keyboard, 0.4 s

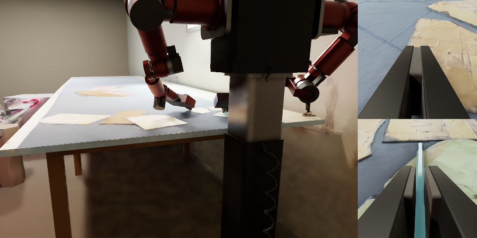R 250 250 1396, -8 59 81, 100 0 9, 7. L 62 253 1500, 54 47 70, 79 0 -61, 0. Camera 273, 0 21 98, 100 0 0

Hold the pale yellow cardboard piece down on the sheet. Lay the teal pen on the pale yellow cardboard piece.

R> r12 x7
